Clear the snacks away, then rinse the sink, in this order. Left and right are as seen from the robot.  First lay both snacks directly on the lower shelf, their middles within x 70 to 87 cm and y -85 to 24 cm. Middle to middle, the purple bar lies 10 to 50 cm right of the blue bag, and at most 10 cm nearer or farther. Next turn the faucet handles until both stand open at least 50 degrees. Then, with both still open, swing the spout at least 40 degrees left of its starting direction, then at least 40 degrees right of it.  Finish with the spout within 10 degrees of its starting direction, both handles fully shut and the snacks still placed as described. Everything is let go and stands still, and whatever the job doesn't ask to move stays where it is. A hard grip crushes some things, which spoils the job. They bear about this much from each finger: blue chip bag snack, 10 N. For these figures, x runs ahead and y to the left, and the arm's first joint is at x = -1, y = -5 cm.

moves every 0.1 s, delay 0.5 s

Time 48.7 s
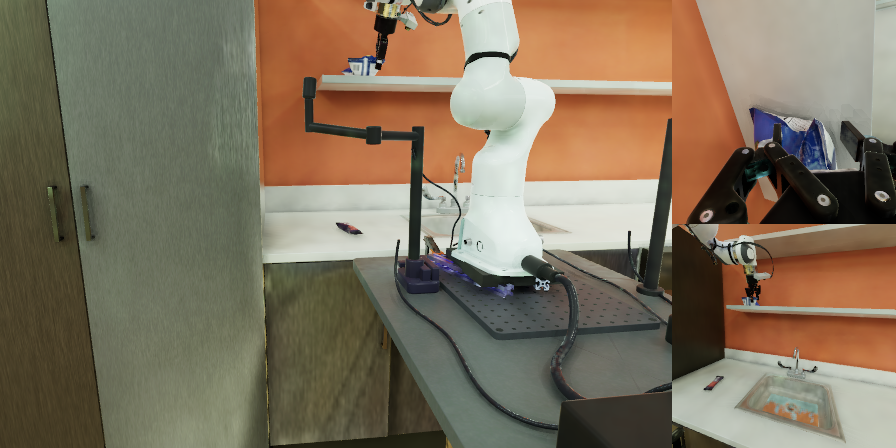C513 R540452681487590541496541409062e575424540

R506509440497504502508
R504511444498504502507
R497520448498508504505
R491528452498512505505
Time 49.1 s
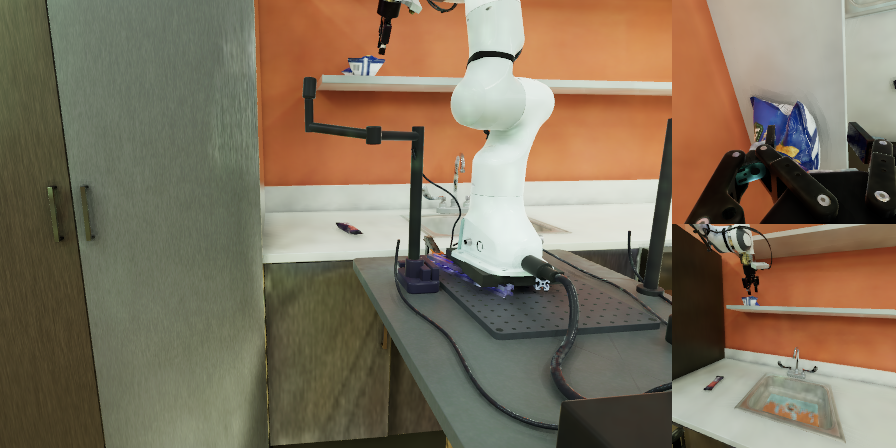C513 R542442671487590542497542409074e578420532

R488532457498513506505
R484539466498516507500
R482542474498518508500
R484538481498517507500
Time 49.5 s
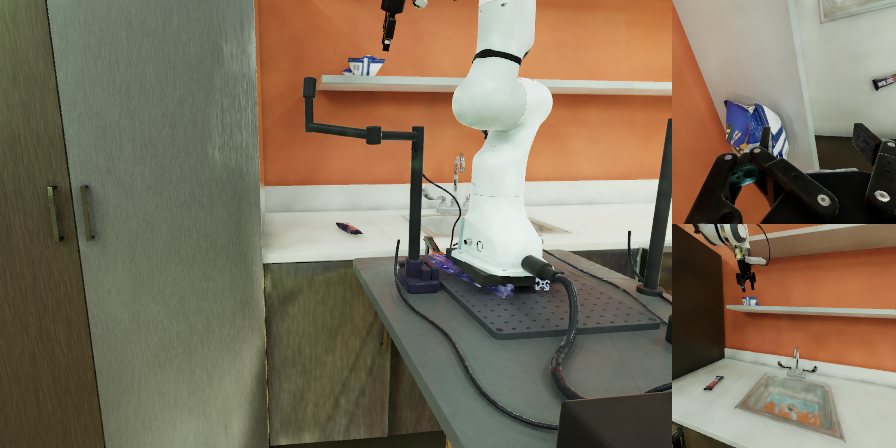C513 R543443659487591540494539408082e583415522

R483539485498518507500
R483537488498518507500
R484534490498517506500
R489523491499512504500
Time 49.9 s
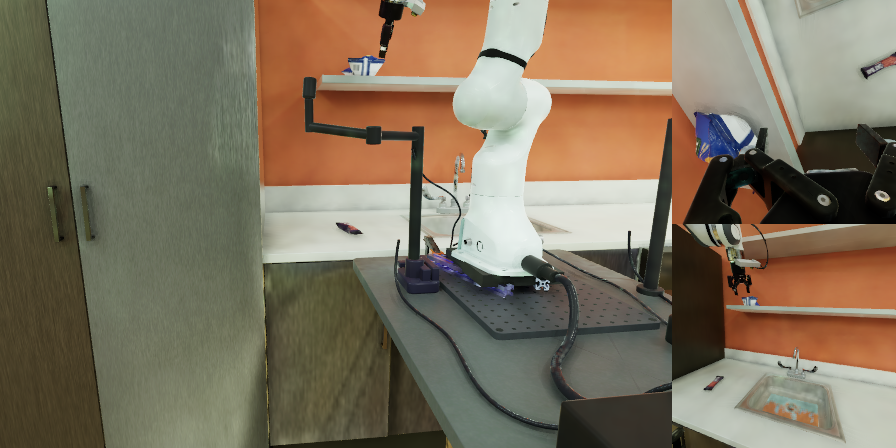C513 R540452650487592538480535408087e587413513

R491519493500511503500
R492516495500510503500
R491515496500509503500
R491514496501508503500
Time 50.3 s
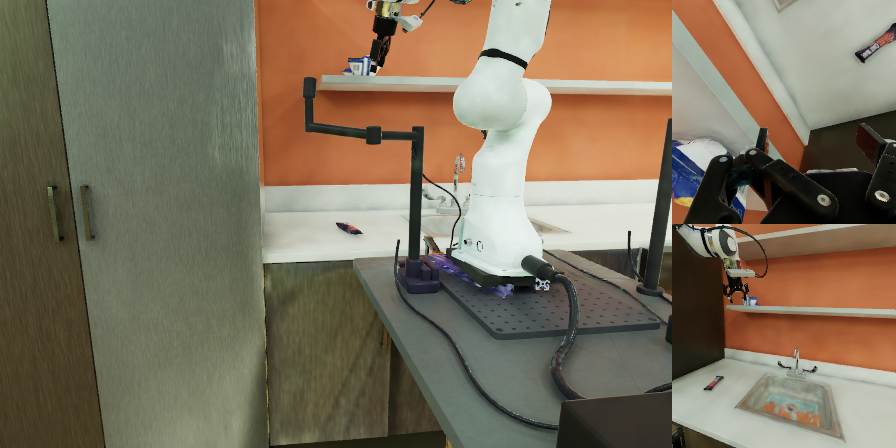C513 R535464647486592537463529412087e588413511

R492512497501507502500
R492511497501507502500
R493511498500506501500
R493510498500506501500
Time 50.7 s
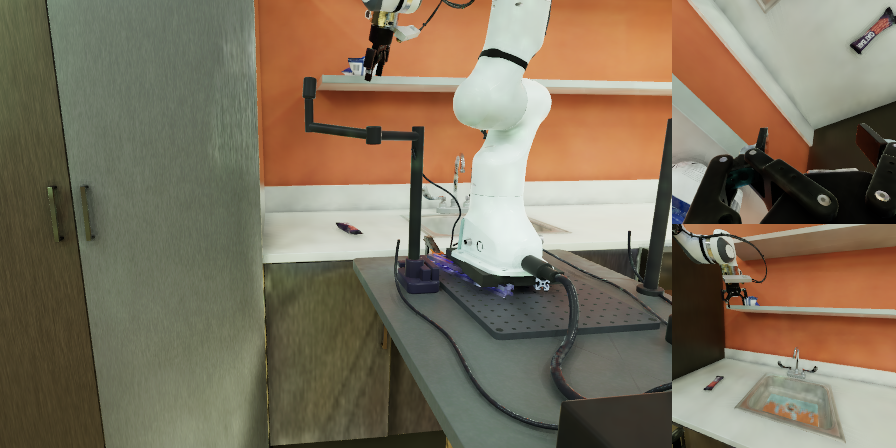C513 R532471646486592536452525416087e588413511

R493510499500506501500
R494508499501505501500
R495505499501504500500
R496503499501503500500
